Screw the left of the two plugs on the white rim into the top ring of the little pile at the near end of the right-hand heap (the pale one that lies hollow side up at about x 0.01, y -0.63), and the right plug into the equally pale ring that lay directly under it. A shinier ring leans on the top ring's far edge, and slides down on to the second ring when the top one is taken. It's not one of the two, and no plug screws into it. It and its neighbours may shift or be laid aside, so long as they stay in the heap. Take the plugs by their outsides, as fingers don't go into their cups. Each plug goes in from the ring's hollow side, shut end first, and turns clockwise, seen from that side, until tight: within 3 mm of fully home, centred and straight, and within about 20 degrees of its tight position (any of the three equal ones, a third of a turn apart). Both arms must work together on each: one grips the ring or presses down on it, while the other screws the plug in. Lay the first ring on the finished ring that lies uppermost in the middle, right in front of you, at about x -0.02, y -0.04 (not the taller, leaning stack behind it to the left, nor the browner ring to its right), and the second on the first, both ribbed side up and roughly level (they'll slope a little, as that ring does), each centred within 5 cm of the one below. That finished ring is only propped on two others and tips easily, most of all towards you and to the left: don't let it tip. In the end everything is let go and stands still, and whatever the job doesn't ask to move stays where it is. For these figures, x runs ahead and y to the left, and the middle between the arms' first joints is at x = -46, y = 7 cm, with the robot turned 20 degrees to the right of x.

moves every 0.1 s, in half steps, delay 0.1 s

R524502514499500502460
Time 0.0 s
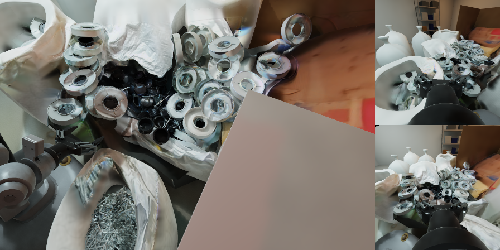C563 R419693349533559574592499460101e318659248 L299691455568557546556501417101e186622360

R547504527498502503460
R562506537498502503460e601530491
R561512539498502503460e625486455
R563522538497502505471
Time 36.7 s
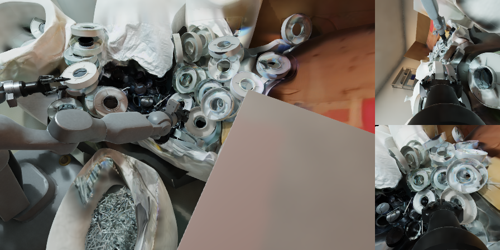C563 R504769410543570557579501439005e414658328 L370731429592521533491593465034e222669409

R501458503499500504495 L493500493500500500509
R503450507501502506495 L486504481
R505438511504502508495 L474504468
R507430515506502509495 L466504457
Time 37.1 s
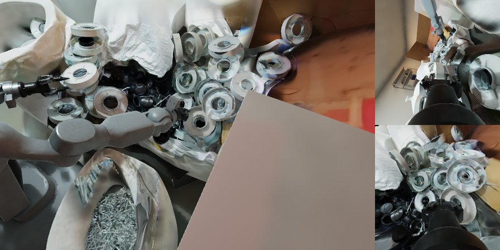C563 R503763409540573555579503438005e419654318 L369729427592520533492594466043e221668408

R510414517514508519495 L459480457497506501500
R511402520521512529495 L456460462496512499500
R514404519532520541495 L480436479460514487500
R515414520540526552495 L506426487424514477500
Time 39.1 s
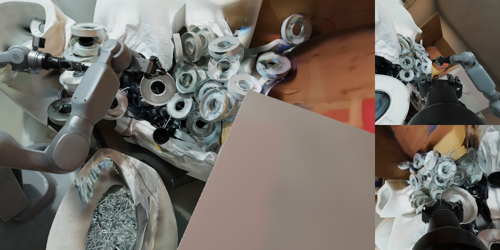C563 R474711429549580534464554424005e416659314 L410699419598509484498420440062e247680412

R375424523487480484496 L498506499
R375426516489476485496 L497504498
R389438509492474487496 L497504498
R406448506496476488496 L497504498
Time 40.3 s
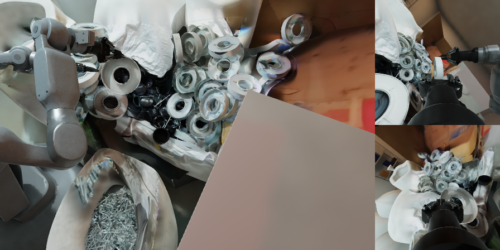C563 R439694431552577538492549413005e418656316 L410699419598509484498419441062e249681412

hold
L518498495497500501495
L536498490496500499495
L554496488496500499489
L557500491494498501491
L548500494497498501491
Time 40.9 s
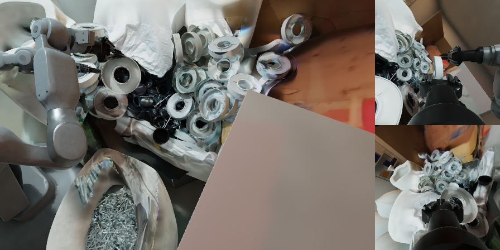C563 R439693431552576538492549413005e418656316 L417699417598509484498418443054e254683411

L534502492500500500495
L518504498500500500460
L509500501500500500460
L503500502500500500463
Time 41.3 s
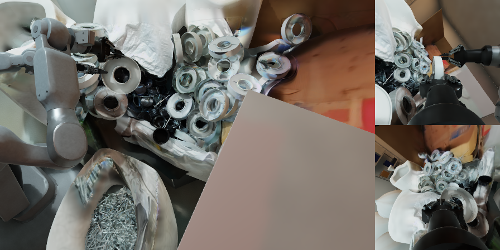C563 R439693431552576538492549413005e418656316 L423700416598509484498417444035e260684410

L503498499500500500468
L503498499500498500468
L503498499500498500468
hold
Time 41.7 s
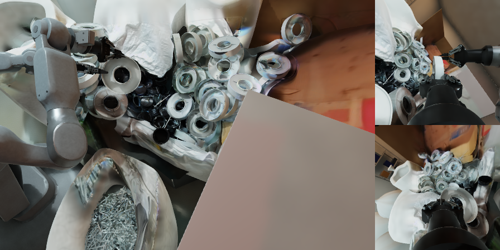C563 R439693431552576538492549413005e418656316 L423700416598509484498417444034e261684411

hold
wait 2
R499502502500500500522
R499502502500500500522
R500500500500500500518
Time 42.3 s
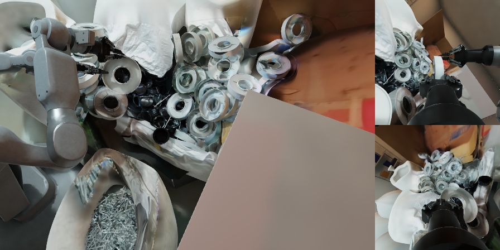C563 R439693431552576539492549413020e418656316 L423700416598510485499417444034e261684410

R501500498500500500505 L500496500
L500496500
L500496500
hold
R507484483
R513468467
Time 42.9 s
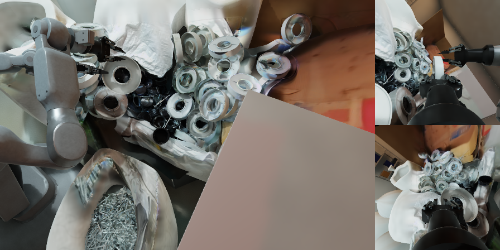C563 R439693431552576539492549413025e419655314 L423700416598509485499417444034e261684410

R527462450498472492500
R530468443497442486500e532434354
R540484428497434483500e523416329
R536492430498432482500
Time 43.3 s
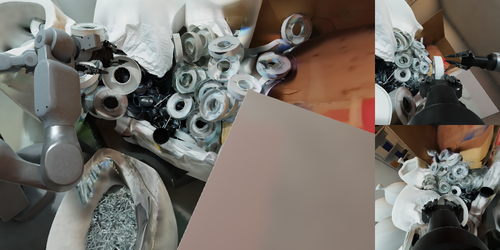C563 R445686420542573554525548416025e423644292 L423700416598509484499417444034e261684410

R535506432496438481500
R537512431496444481500
R540520435498450482500
R545524431498454482500
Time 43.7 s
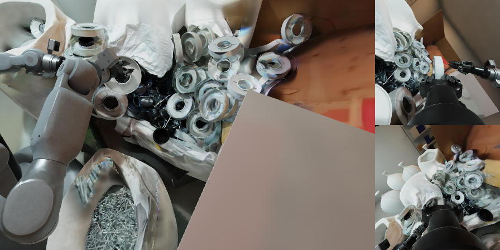C563 R450685410527568568561543434025e422628269 L423700416598509484499417444034e261684410

R542530432495456482511
R547532431495460482511
R549536432496460481519
R552542427495460479513
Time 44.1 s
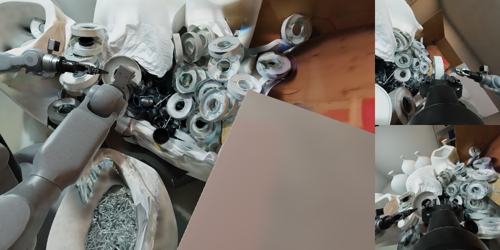C563 R456689399511565575586532459036e420617260 L423700416598509484499417444034e261684410

R556550422493458478523
R558554419493454476517
R564564418486450471527
R563572419481446470519
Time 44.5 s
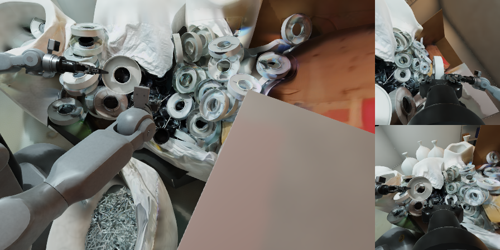C563 R465699384496568573599514492061e420617260 L423700416598509485499417444034e261684410

R560578427474442470525
R559582431469438471516
R547588450462432474512e532564602
R542598456456432475505e531560621
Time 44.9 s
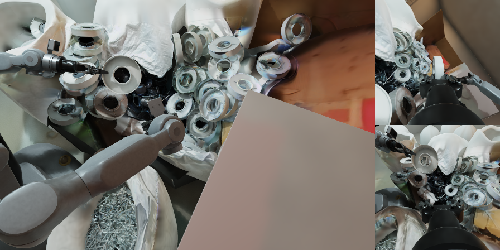C563 R474716368482584551592496538088e424625272 L423700416598509485499417444034e261684410

R524596483462444484500
R514592490466456489500
R507574497480476494500
R501554503494494498500
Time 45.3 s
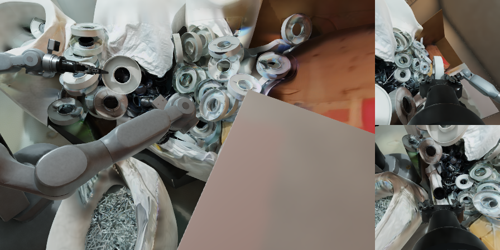C563 R477735364479596520570501571091e429635293 L423700416598509485499417444034e261684410

R503528495
R499514494
R500504500
hold
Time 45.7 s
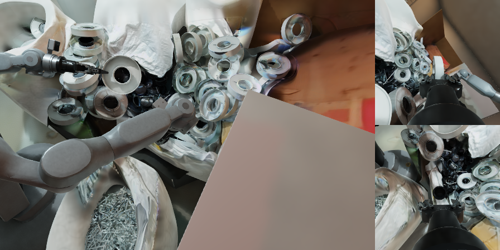C563 R478740364479596519570501572091e428637297 L423700416598509485499417444034e261684410

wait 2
R489512509
R476522520
R469536525
R469544525
R477544516
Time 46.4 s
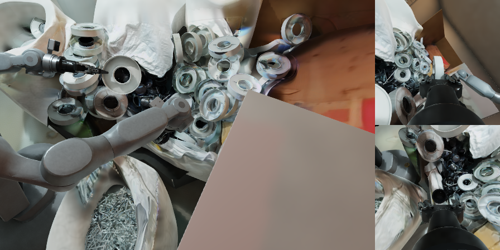C563 R473746369479596519570501572091e428639299 L423700416598509485499417444034e261684410

R485538507
R494526501
R496518499
R498510499500500500460
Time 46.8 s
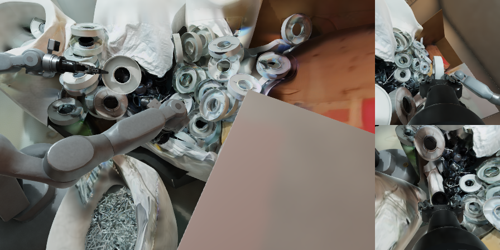C563 R471751370479596519570501572091e427642301 L423700416598509485499417444034e261684410

R498504499500500500460
R501502498500500500460
R501502498500500500460
R500500500500502500460
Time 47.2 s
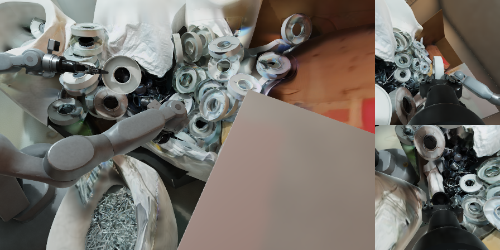C563 R471752370479596519570501572072e427642302 L423700416598509485499417444034e261684410

R500500500500502500460
hold
hold
hold
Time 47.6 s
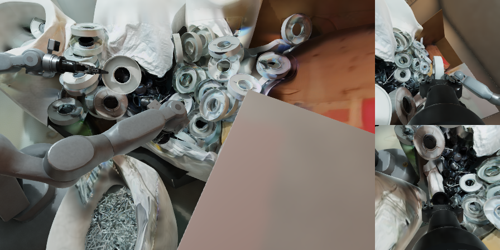C563 R471752370479596519570501571072e427642300 L423700416598509485499417444034e261684410

hold
R502478497
R506456495
R506408499512478496490
R499370512523456491490
R490354525534440482490
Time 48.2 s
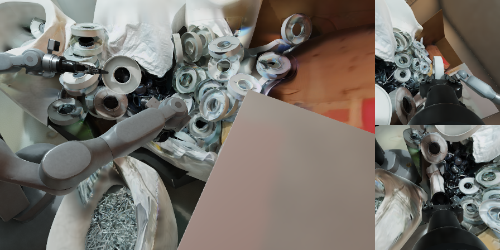C563 R471740368478595521563497578072e428637294 L423700416598509485499417444034e261684410

R476358539541430475490
R463368547542428463490
R457372556543430454490
R438382566541430451490
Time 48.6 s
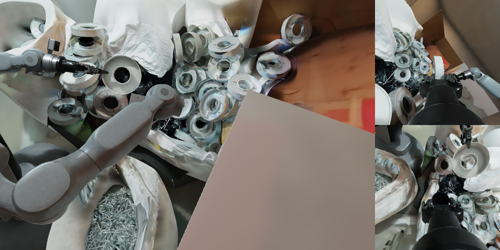C563 R468713376485591539516464592072e427626278 L423700416598509485499417444034e261684410

R430392573535430449490
R433418570525440459490
R444438561519452472490
R465464541512468482490
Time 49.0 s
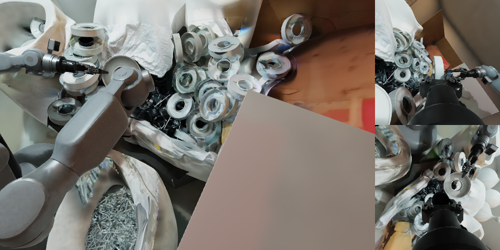C563 R457694389492584554462448576072e425619269 L423700416598509485499417444034e261684410

R476474532508478488490
R482484526504480491490
R484482528504480491490
R484482530504480491490
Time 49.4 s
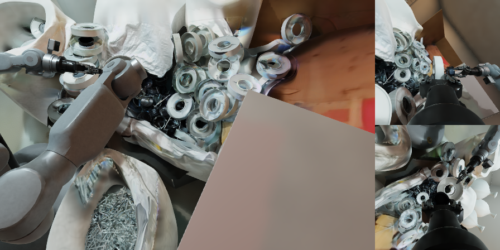C563 R451689396489581557444448564072e427612272 L423700416598509485499417444034e261684410

R480484537506480492490
R474490548505478489490
R473496554505476486490
R471502553503486492490
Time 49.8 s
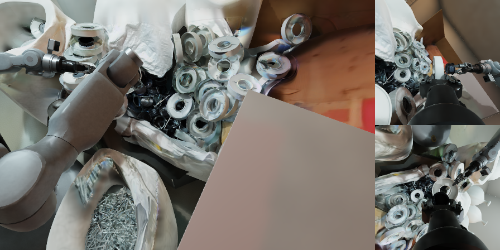C563 R445687405486580558431450552072e430607277 L423700416598509485499417444034e261684410

R478508546
R490506525
R497504508
R504502501
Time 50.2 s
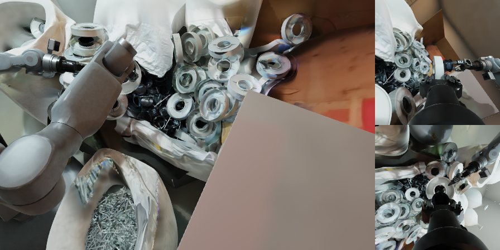C563 R442688411485580558429450550072e432608282 L423700416598509485499417444034e261684410

R504500501
R504500501
hold
hold
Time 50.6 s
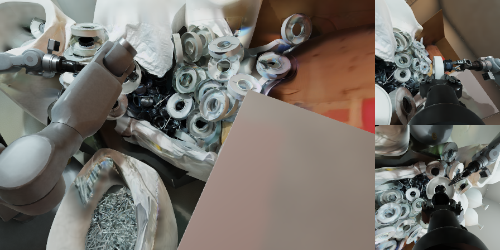C563 R442688411485580558430451551072e432608282 L423700416598509485499417444034e261684410

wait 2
R489508495
R478518493498500499490
R467528487495500497490
R464530490493500495490
R470526494493500495490
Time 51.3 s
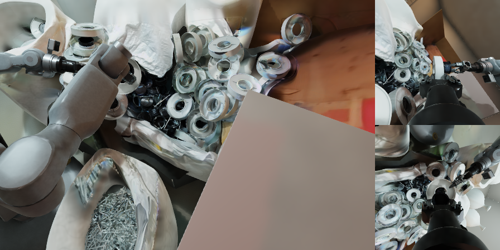C563 R439692410488582557429453553072e432608282 L423700416598509485499417444034e261684410

R478522500495500497490e504488515
R485516507e506486519
R492512509
R495512511
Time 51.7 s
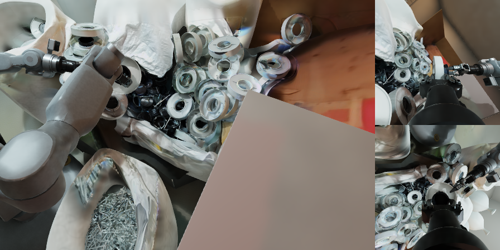C563 R435696410490583554428456554072e432607284 L423700416598509485499417444034e261684410

R498514511
R496516509
R498518511
R498512506e503492514
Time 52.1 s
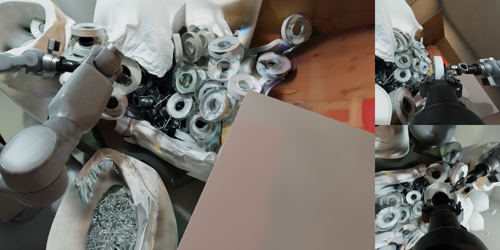C563 R435699412490583554428456554072e433607287 L423700416598509485499417444034e261684410

R501504503e502490508
hold
hold
R499514509
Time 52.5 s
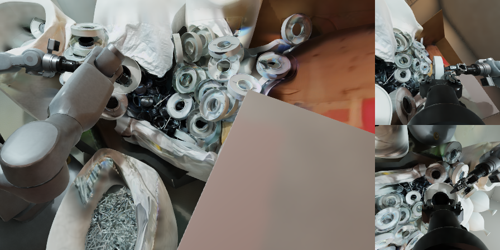C563 R435700413490583554428456554072e434607289 L423700417598509485499417444034e261684410

R496526519
R495520514495524518490
R499508504491550535490 L501496496
R500502500488560543490 L501490491
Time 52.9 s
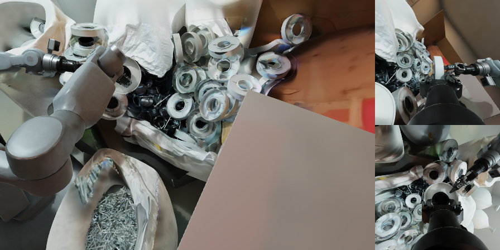C563 R434703415488584553445450567072e434608291 L423701418598510485500417444034e260684410

R499504502488564545490 L501492491
R501504503489562544490 L502492494
R501504503489560541490 L502492494
R504488491494534523490 L502492494
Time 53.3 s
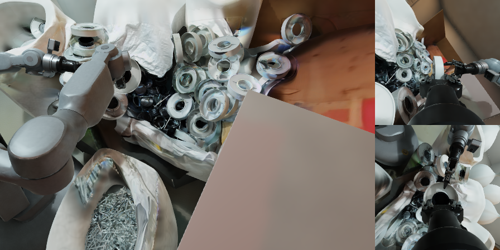C563 R434702415485584553492446584072e434609291 L423701417598510485500417444034e260684410

R506472477499508504490e493504468 L502494494
R505476482e494506474 L502496497
R502492494 L499508509
L497516512
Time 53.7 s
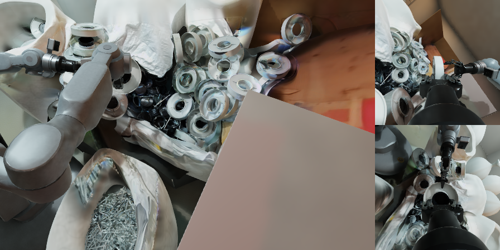C563 R435699413485584553503447585072e433609288 L423698415598508484497417444034e261684410

L496514509
L496512509
L496512509
L497510508
L497510508
L497508508
L497508508
L498508506
L498508506
L497508508
L497508508
L498508506
L498508506
L497508508
R498506506495528521490 L497508508
R498514513490554539490 L498508506
R499512512488568550490 L500508507
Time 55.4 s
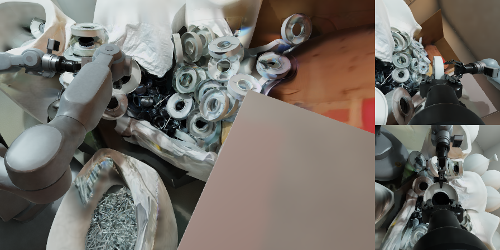C563 R434700413484583553527452584072e433611288 L423699416598509484498417444034e261684410

R500506507487574551490
R499502504488570550490
R501500503490566546490e493532488
R501500503494538527490e494528491
